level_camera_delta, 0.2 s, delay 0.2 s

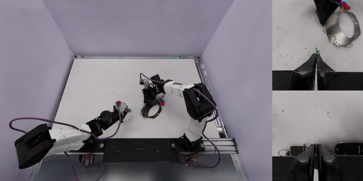R 69 827 410, -61 79 7, 58 39 71, 2. L -51 751 309, 69 25 68, 70 1 -72, 4. Camera 854, 0 86 52, 100 0 0

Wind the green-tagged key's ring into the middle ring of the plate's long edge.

R503502490486488479498 L500500500500500500496
